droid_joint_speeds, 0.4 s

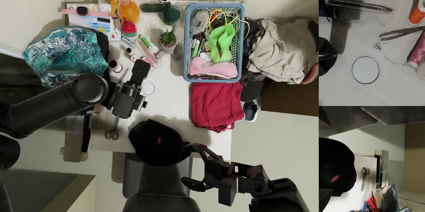R joints 43 -42 2 -150 2 17 65, 137 -48 151, -8 86 -50, 100 9 0, 94. L joints -60 43 -82 -102 143 47 77, 338 126 25, -2 1 -100, -30 -95 0, 1. Camera 348 36 706, -4 -1 -100, 8 -100 1

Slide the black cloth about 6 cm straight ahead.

[0.00, 0.00, 0.00, 0.00, 0.00, 0.00, 0.00, 0.00, -0.35, 0.13, 0.01, -0.32, 0.56, -0.11, 0.35, 1.00]
